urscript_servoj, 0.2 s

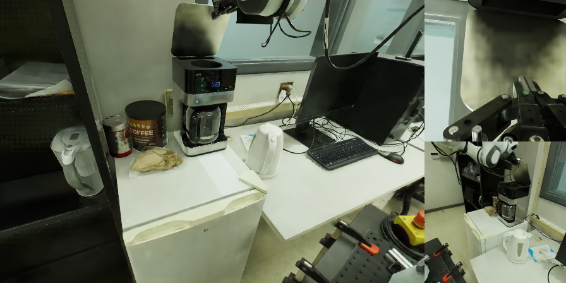R joints 16 13 -16 -102 10 175 -6, 807 5 637, 86 0 -51, -1 100 -1, 0. Camera 162 498 659, 65 -53 -55, -59 -80 7
servoj([0.2808, 0.2270, -0.2806, -1.7889, 0.1718, 3.0580, -0.1101])
rq_move(254)

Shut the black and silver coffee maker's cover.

servoj([0.3297, 0.1118, -0.3045, -2.0098, 0.1424, 3.1779, -0.0890])
rq_move(255)
